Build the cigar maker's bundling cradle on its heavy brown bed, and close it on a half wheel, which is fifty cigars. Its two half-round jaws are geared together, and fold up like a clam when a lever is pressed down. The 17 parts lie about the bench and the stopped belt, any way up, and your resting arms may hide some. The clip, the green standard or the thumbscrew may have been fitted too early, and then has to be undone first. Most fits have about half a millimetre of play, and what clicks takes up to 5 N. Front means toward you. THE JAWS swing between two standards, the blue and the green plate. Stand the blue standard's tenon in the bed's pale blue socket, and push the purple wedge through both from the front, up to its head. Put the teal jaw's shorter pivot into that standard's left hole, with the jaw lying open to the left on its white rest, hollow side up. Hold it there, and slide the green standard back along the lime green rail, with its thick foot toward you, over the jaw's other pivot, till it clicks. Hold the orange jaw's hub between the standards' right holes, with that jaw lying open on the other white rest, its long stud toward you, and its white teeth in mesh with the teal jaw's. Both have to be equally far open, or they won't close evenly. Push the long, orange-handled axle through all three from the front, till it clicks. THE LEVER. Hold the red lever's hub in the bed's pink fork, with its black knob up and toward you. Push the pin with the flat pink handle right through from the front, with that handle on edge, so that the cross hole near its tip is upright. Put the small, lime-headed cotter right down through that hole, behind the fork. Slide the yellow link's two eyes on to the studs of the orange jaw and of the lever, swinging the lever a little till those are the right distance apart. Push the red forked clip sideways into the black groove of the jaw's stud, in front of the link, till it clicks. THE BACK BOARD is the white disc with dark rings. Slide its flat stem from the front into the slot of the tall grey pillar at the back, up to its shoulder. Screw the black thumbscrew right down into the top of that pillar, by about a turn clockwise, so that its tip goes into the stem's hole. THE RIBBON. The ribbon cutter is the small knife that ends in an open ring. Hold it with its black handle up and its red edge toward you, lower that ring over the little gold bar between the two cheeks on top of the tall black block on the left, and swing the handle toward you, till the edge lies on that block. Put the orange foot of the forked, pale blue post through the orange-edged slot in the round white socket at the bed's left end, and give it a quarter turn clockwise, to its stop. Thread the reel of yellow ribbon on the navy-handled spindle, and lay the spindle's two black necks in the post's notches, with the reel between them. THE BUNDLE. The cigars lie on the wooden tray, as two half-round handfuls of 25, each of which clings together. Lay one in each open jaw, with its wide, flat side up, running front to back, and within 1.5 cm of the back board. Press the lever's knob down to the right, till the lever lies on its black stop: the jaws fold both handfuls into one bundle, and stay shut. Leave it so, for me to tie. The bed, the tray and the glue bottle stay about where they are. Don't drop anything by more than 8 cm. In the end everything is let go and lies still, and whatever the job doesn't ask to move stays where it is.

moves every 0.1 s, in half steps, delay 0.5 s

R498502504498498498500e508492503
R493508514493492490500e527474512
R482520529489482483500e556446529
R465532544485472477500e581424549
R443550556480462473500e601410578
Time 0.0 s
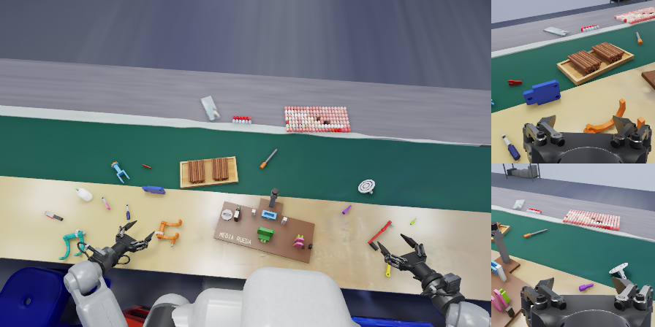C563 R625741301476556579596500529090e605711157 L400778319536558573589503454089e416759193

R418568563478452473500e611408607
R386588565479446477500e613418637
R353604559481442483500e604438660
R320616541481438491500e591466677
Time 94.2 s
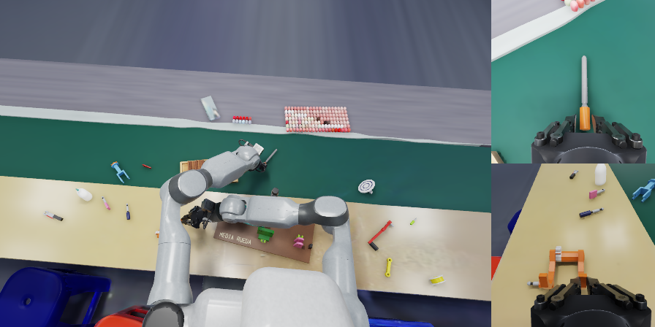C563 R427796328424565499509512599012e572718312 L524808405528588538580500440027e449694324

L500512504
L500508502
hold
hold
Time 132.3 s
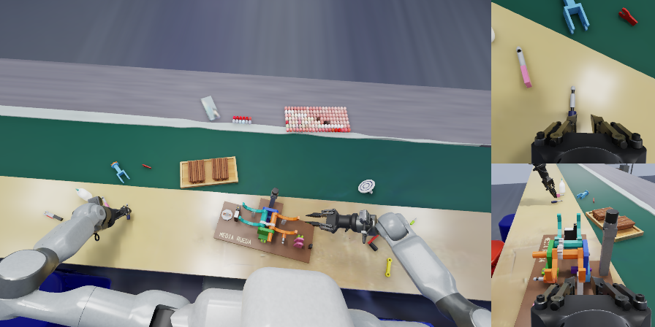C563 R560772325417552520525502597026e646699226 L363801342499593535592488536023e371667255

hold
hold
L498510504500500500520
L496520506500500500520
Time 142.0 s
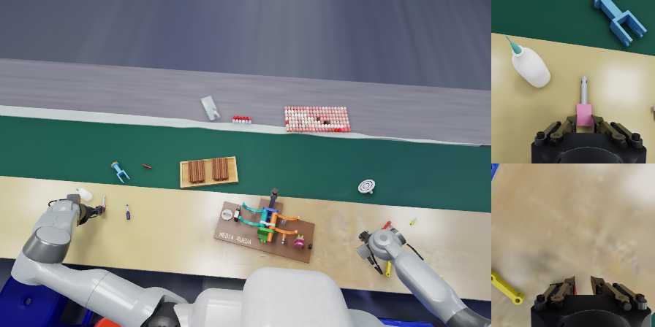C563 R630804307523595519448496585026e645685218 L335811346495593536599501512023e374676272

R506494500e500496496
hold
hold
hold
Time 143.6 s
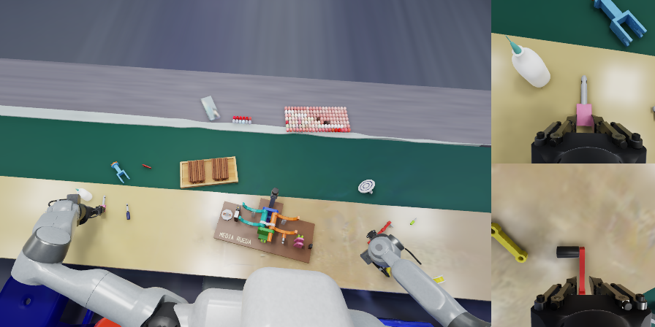C563 R642802312538587531438499579021e645684217 L335811346495593536599501512023e374676272

R506520504
R504518504
R502514502
R500510502
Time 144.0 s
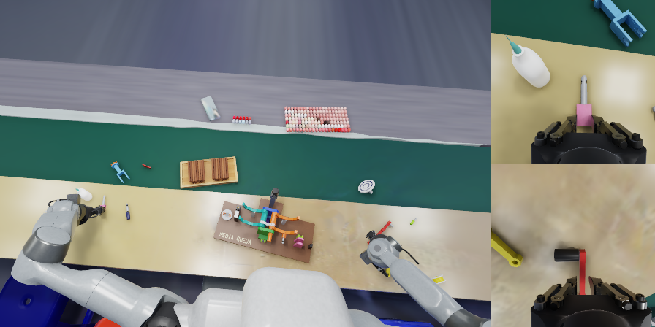C563 R644807313538586533438498579021e645686219 L335811346495593536599501512023e374676272

R502512502
R502512502
R502514502
R500510500
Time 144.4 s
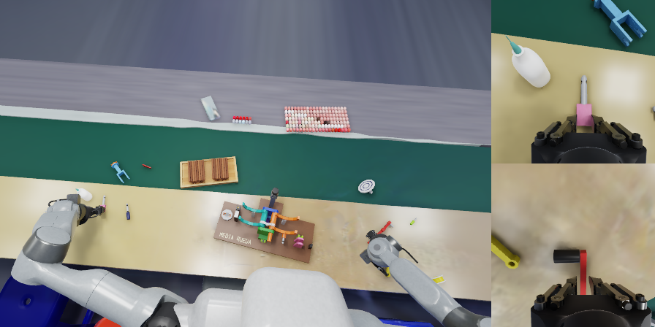C563 R645810314538586532438498579021e646688220 L335811346495593536599501512023e374676272

R500506500
R500504498
hold
hold
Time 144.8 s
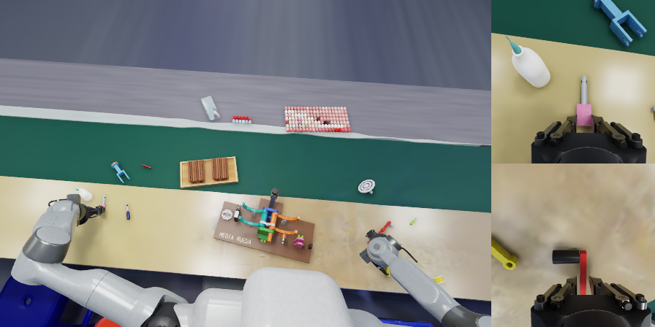C563 R646811315538586532438498579021e646689221 L335811346495593536599501512023e374676272

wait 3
R500500500500500500479
R500500500500500500479
R500500500500500500488
R500500500500500500492
R500500500500500500492
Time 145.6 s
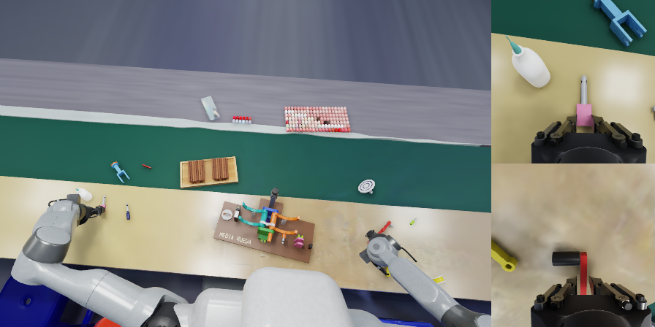C563 R646812315538587532438498579021e646690221 L335811346495593536599501512023e374676272

R500500500500500500492
hold
hold
hold
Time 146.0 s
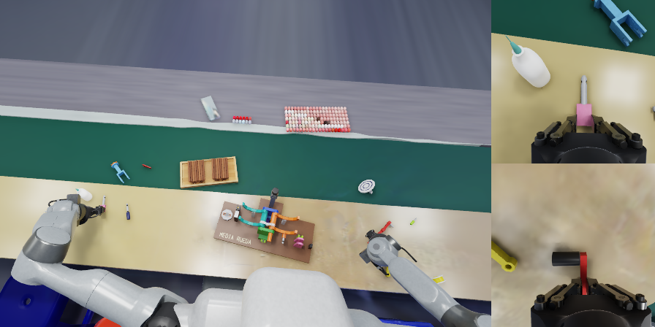C563 R646812315538587532438498579009e646690222 L335811346495593536599501512023e374676272

hold
L508494500e500494498
L524482499502498496490e504476498
L544464493502498492490e510454495
L551448481499496490490e513434487
L550438465499492488490e517422477
L543436449501490490490e516420465
L534442440501488490490e515428457
L526456442499486490490e512444459
L516474461500490494490e508466471
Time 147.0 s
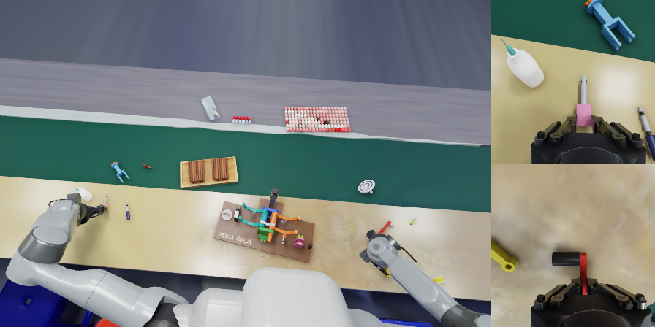C563 R646812315538587532438498579009e646690222 L340806346497593537599498513023e376670271

L509490481e503486488
L504498494
hold
hold
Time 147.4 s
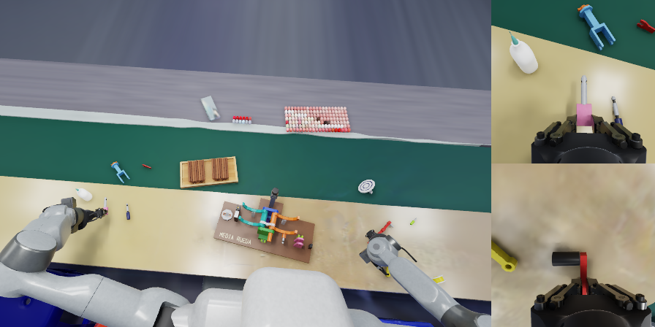C563 R646812315538587532438498579009e646690222 L347794338501592538598491520023e378656266

hold
L518506493500500496490e498500496
L567520480501498484490e495500488
L634534460504496470490e493502478
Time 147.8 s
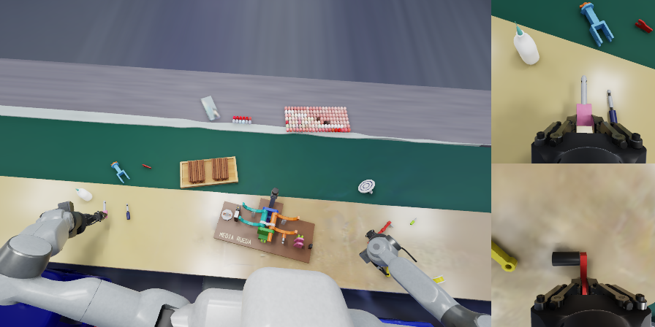C563 R646812315538587532438498579009e646690222 L349791334501592538596489524023e379652262

L695540440505492458490e488502469
L736530429503490448490e488504465
L754508426503490444490e486508463
L748484433503488448490e488508463
L723468440501488452490e490508467
L677462451502492462490e491508477
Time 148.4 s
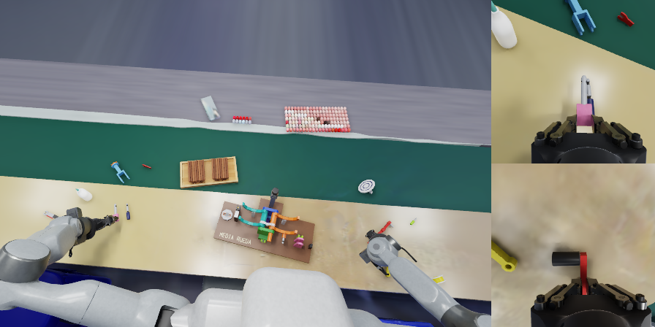C563 R646812315538587532438498579009e646690222 L366795329513590541593475526023e378652259

L608472469501494476490e495506484
L547486485499498490490e498502494
L512496497
hold
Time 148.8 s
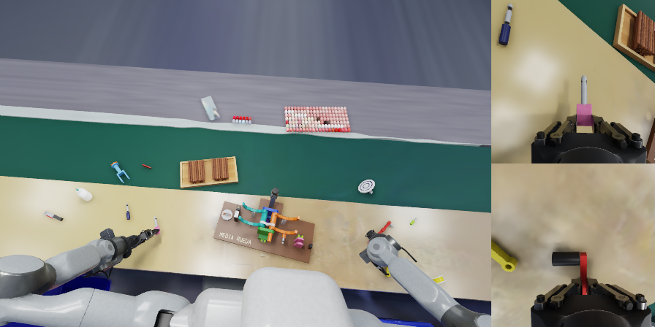C563 R646812315538587532438498579009e646690222 L412795317540579546576444532023e376653253

hold
hold
L506502498500500498490e496508496
L516508495502498492490e485528487
